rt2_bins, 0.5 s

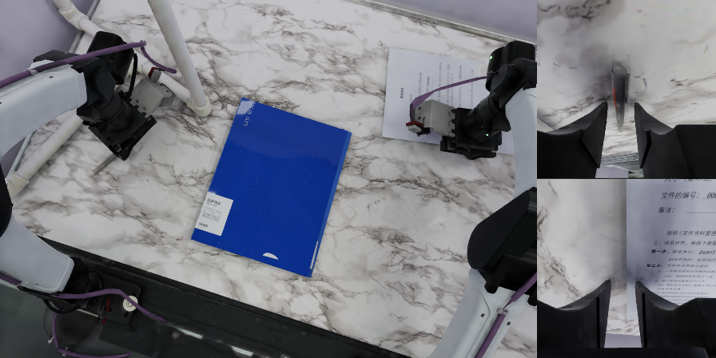R 488 -333 14, -4 -1 -100, 99 16 -4, 31. L 277 349 13, -2 0 -100, -44 -90 1, 32. Camera 129 -11 748, 23 7 -97, 29 -96 0

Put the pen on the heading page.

0 129 128 129 127 127 129 255 128 130 128 129 128 130 255
